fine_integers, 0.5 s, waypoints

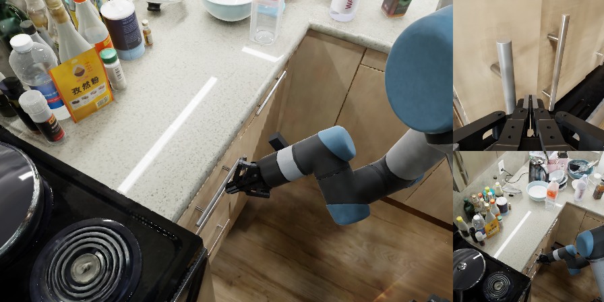R 606 194 -96, 43 63 -65, -62 -32 -72, 1. Camera 277 438 651, 47 -32 -82, -57 -82 0
60633,19402,-9615,-20336,10325,-1328,138

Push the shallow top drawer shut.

62701,20651,-9815,-20242,10238,-1382,1
